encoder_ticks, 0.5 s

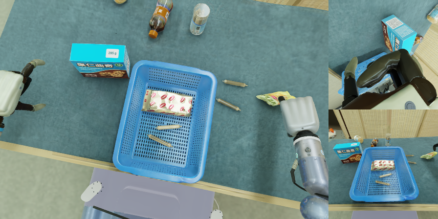R joints 41 -64 4 -102 -40 56 -65, 439 -347 107, 1 3 -100, 94 33 2, 89, tips -37 80 130, -46 153 135, -43 83 84, -52 90 63, -65 85 49. L joints -8 -71 -4 -94 87 83 10, 360 367 181, 46 -52 -72, 86 4 52, 106, tips 14 67 141, 28 160 148, 27 82 90, 50 87 92, 55 81 62. Camera 223 10 805, 22 2 -97, 21 -98 3
2511,1317,2099,889,1598,2690,1306,89,-37,80,130,-46,153,135,-43,83,84,-52,90,63,-65,85,49,1953,1244,2004,980,3033,2988,2159,106,14,67,141,28,160,148,27,82,90,50,87,92,55,81,62

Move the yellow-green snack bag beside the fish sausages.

2526,1300,2093,904,1621,2691,1285,86,-37,80,130,-46,153,135,-43,83,84,-52,90,63,-65,85,49,1953,1244,2004,980,3033,2988,2159,106,14,67,141,28,160,148,27,82,90,50,87,92,55,81,62
